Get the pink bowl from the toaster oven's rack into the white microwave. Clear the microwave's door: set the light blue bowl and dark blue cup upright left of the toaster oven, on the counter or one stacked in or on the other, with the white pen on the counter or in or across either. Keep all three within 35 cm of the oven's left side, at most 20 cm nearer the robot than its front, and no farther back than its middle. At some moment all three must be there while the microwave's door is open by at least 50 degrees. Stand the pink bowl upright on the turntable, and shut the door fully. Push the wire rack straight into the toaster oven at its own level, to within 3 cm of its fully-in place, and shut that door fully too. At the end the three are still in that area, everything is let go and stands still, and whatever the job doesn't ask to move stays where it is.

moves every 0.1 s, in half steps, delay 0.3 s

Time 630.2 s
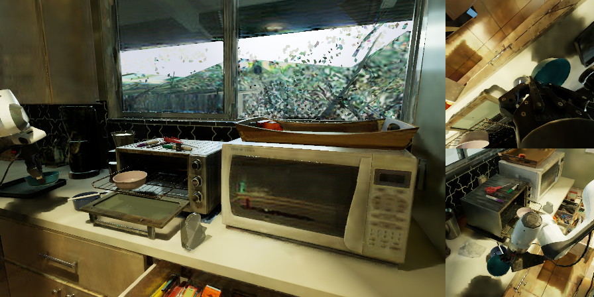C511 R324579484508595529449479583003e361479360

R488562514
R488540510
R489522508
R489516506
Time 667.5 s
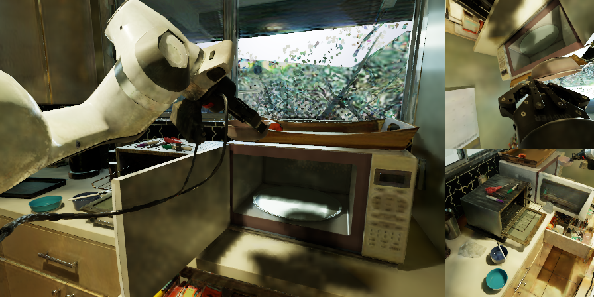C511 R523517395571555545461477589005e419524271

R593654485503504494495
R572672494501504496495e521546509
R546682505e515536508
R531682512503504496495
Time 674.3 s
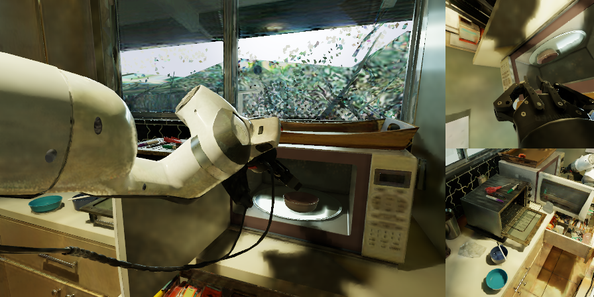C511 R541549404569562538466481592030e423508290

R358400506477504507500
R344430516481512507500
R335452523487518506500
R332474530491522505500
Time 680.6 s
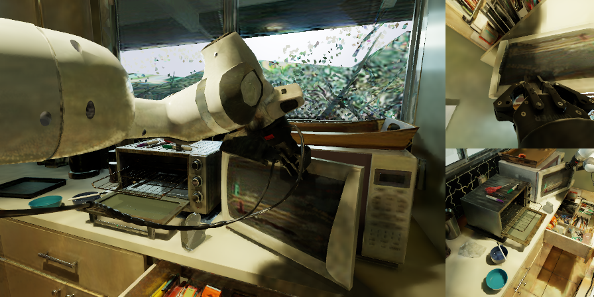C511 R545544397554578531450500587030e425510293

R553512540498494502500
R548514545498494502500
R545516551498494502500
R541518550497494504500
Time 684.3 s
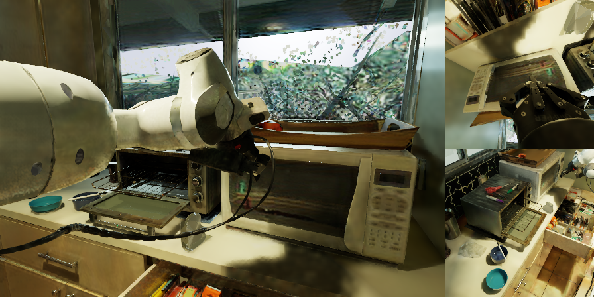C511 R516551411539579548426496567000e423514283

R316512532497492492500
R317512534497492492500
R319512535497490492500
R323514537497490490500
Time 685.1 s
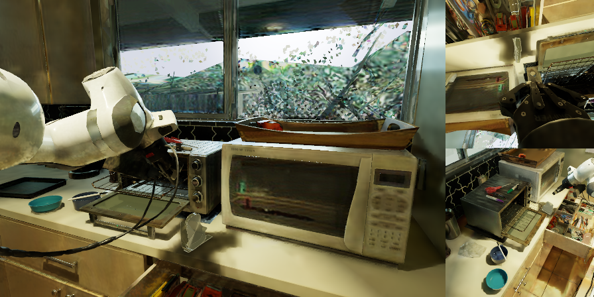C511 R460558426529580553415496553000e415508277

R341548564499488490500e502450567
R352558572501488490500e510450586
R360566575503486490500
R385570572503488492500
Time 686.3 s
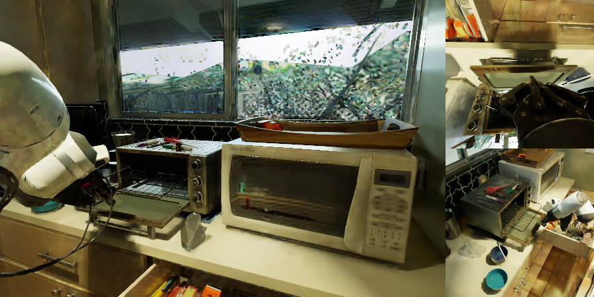C511 R407583448520581555407498536000e420498303

R496486512505500495500
R496486512505500495500
R494486511505500495500
R495488509505500495500
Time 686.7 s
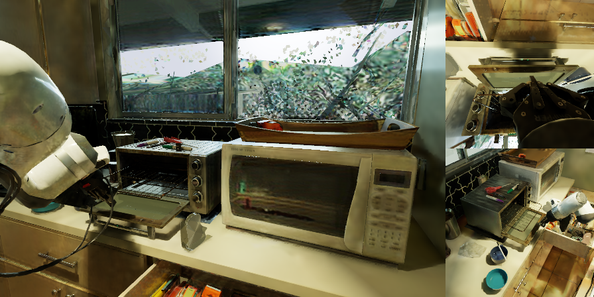C511 R407584449520581556407498536000e420498305

R495490507
R497494504
R500496502
hold
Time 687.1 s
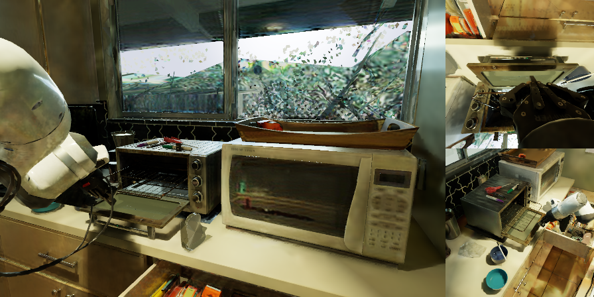C511 R406583450521579557407499536000e420497305

hold
hold
hold
hold
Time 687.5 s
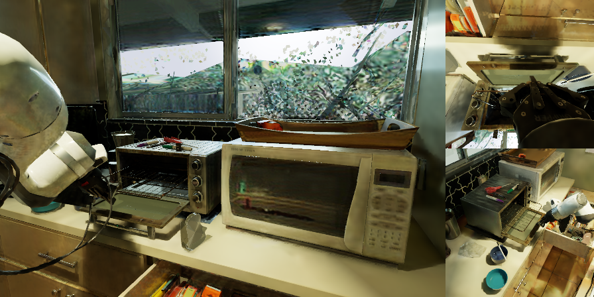C511 R406582450522579558407500536000e418495306

R510498518
R519498537
R523496552
R522498558
R522498560
R522496558
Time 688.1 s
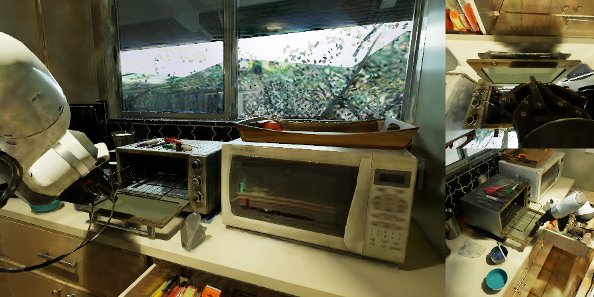C511 R408581453523578558407500537000e419495308

R522498556494498499500
R524496556494498501500
R526498558494498499500
R528502561494498499500
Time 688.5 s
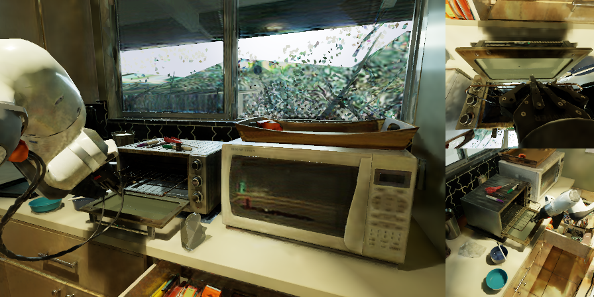C511 R411580461523577559407499537000e421497315

R530508571492498499500
R533514580492498501500
R534516584492498501500
R535520582492498501500
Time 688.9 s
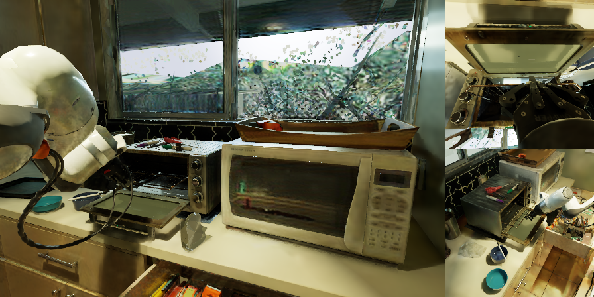C511 R414577470523577560407499537000e422498322

R530524571490498503500
R528530561489498505500
R523534550489498505500
R520540543489498505500
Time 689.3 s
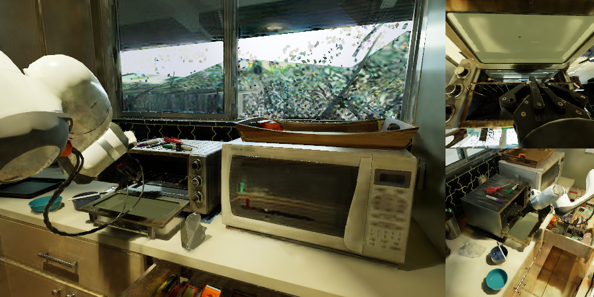C511 R419575483524576561407500537000e423500332

R517542539487496506500
R515544537487496506500
R512546528487496506500
R507548519487498504500
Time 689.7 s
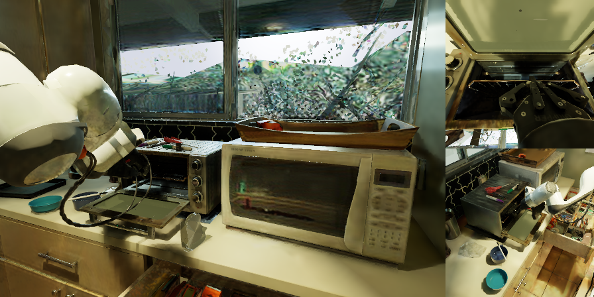C511 R423574492525575561407500537000e424504339

R503550507487498504500
R502556500485498504500
R503558496485498506500
R503560494485498506500
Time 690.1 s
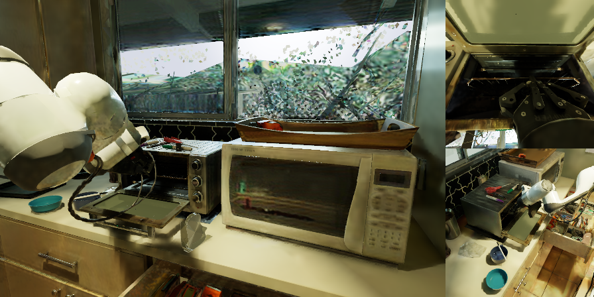C511 R424572497524575562407500537000e425506343

R503560494485498506500
R503560492485498506500
R503562492485498506500
R503562492485498504500
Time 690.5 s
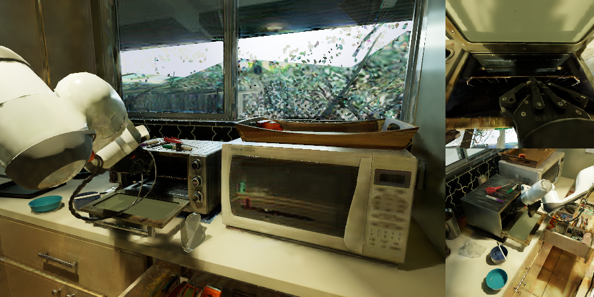C511 R424572498524575562407500537000e425506343

R486562470487492504500
R471562449490486503500
R444562415493478503500
R424558384498472502500
R399552358502468500500
R379546341504468499500
R359544340504478499500e479456390
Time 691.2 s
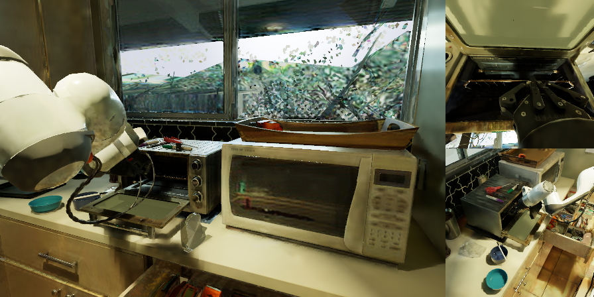C511 R422573496522575562406500534000e425506342

R344544346506488499500e469452407
R340542360507494497500
R341542372507496497500
R363546387505498497500
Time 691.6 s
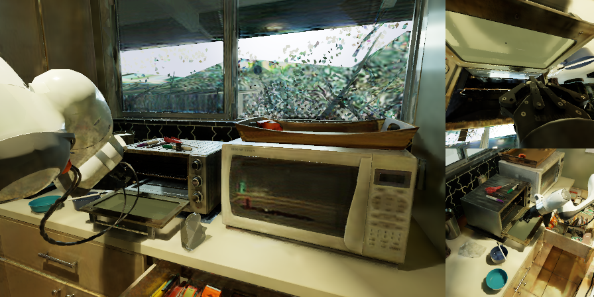C511 R406576479512571570402499518000e427504326

R387548403507500495500
R423558428507506495500
R449566450507514495500
R470580471507528497500
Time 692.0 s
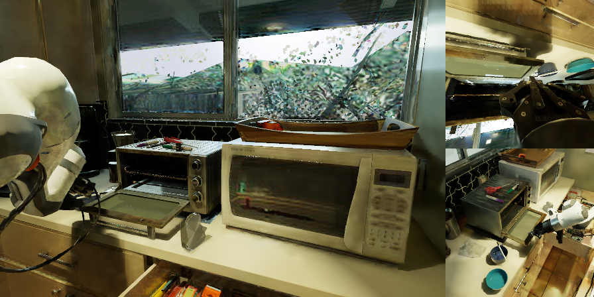C511 R379582460508566575401498512000e423499318

R476594486506540499500
R482590499504536501500
R487578506504526501500
R497552508504518501500
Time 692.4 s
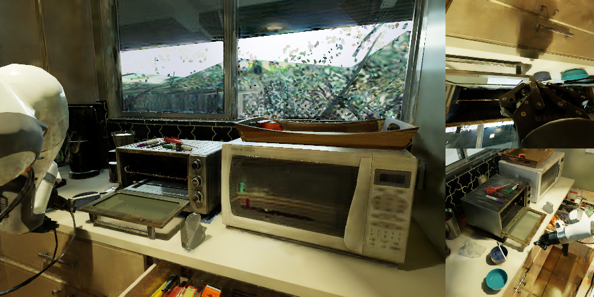C511 R371592452516563576402501520000e423499321

R507536505502514500500
R510520503502510500500
R506512501500508500500
R500508498e498500512
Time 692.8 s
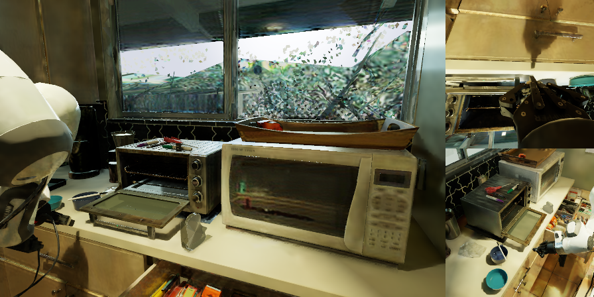C511 R369603453525562574405500532000e424502333

R498508498
R497508495
R497508495
R497508495
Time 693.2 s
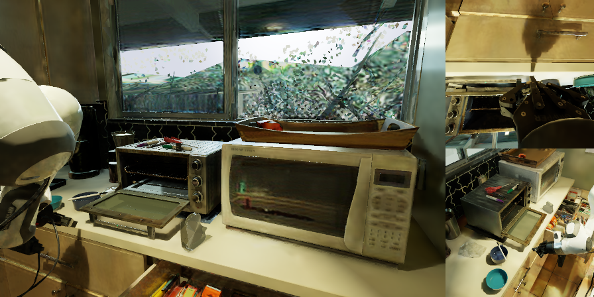C511 R370604453527562574406499535000e424502334

R499508496
R499506494
R501504494
R501502494
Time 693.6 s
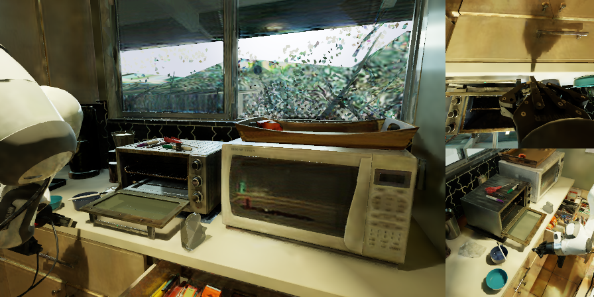C511 R370604453528561574407499536000e424502335

R501502496
hold
hold
R508500517
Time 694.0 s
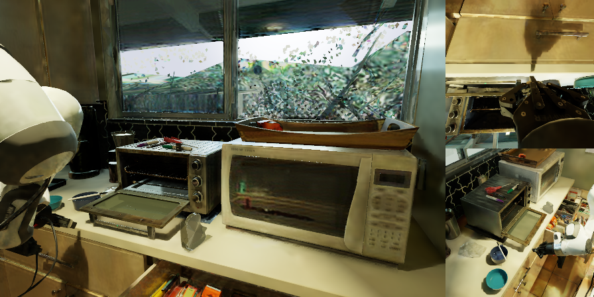C511 R370605453528562574407499536000e424502336

R517500539
R522500556
R521500566
R515496563
R510494558498494500500
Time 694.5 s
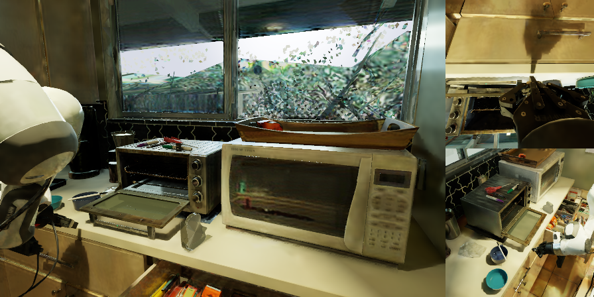C511 R371605454529562573407499538000e424502337

R503476537498492502500
R499458520498492502500
R497434510498494502500
R499414506498494502500
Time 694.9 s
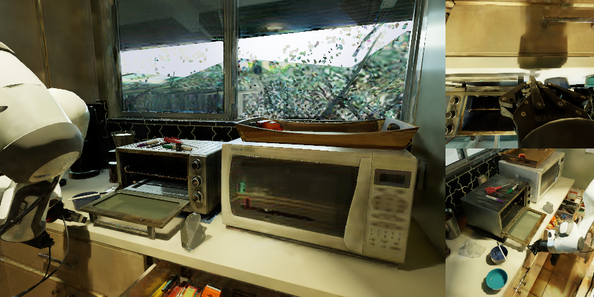C511 R374604462531561573408500539000e423503340

R506392513500494500500
R511380520500494498500
R518378531500494498500
R522380542501494496500
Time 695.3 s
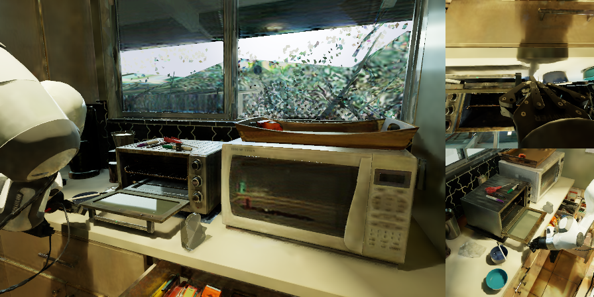C511 R373596464530562573408499539000e423501338

R528384557503494496500
R533388567502494498500
R537394578502494498500
R542398585e484486514
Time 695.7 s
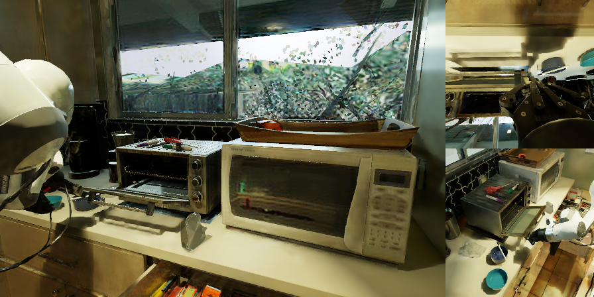C511 R374581467529563572408499538000e421498332

R545408593e484488528
R544414599
R543432595
R540448589
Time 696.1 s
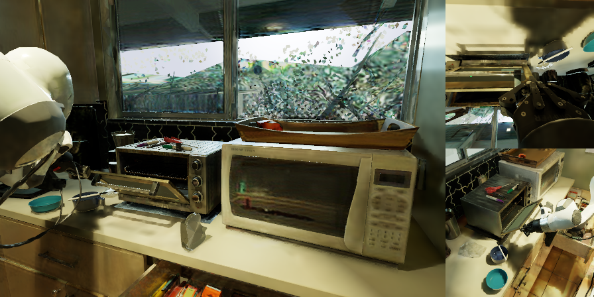C511 R378567476529563573407499538000e420497332

R535466568
R531478549
R528488530
R527492520
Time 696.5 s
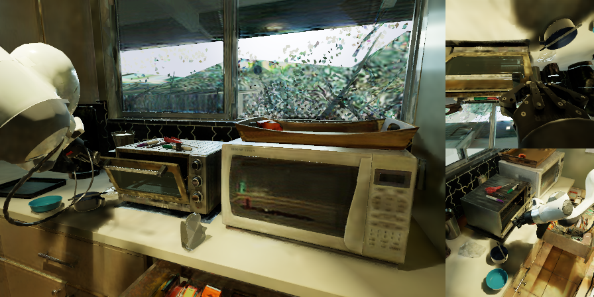C511 R381558487529562573407499537000e418496338

R524496514
R525496512
R523498511
R523498511
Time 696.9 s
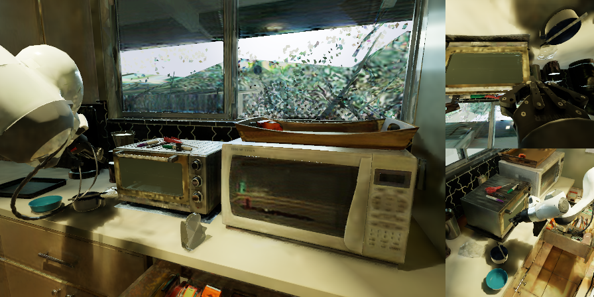C511 R382556491529561573407499537000e418497340

R521498509
R513498506
R506498503
hold
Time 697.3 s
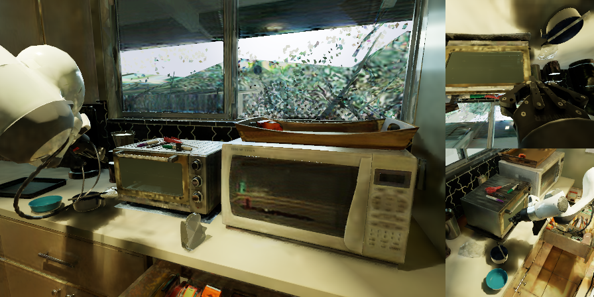C511 R384556492528562574407499536000e418497340

hold
R493494479500500500540
R485488462500500500540
R477480434500500500540
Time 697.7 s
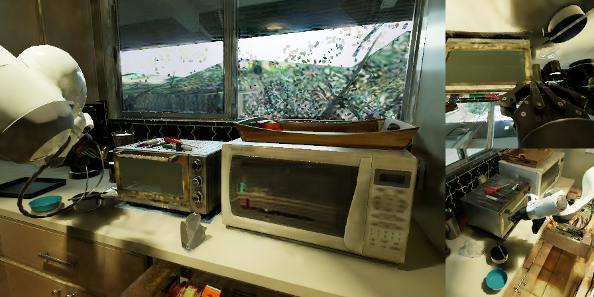C511 R385556493528562574407500536000e418497340

R472474411500502500540
R472472397500502498540
R473472391500504498540
R483478409500506498540
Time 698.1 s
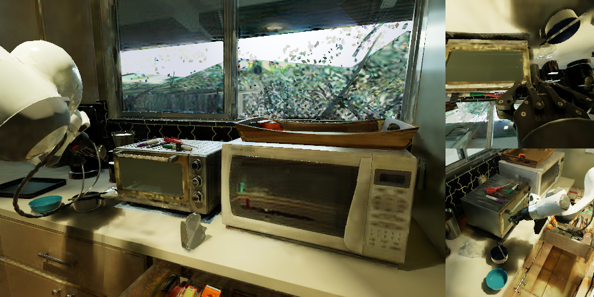C511 R382554489526562574406499535025e418495337

R490482428500506498540
R497484451502506500531
R501484466502506500522
R505484477504506503513
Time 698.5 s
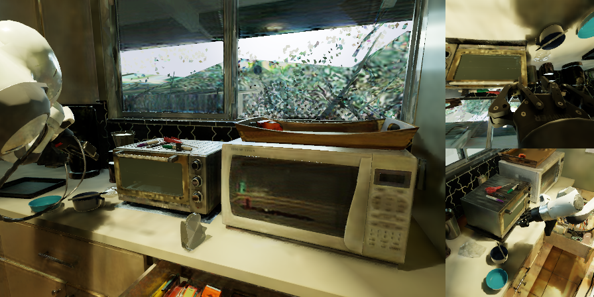C511 R377551477526562574406500533061e417493327

R507482483504506503500
R508482485504506503500
R508482485504506503500
R508482485506506503500
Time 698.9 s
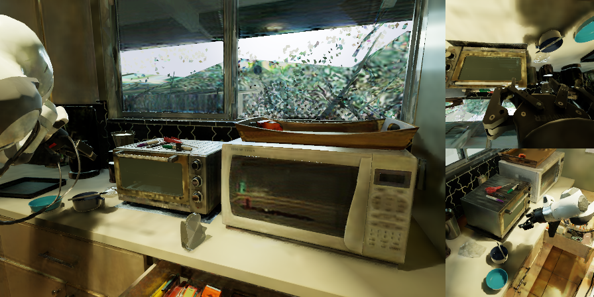C511 R376551473527563573406501533088e416492324

R506484487504504503500
R505490491
R503496494
hold
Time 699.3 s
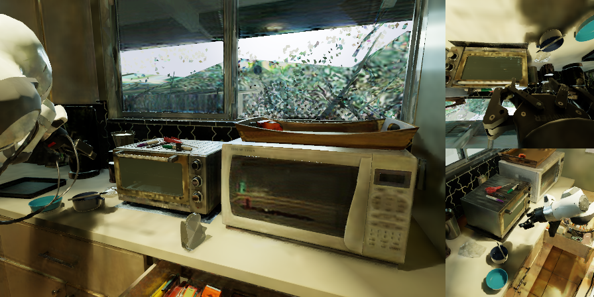C511 R376549472528562573406501535088e417492323

hold
hold
R499498504
R501498504
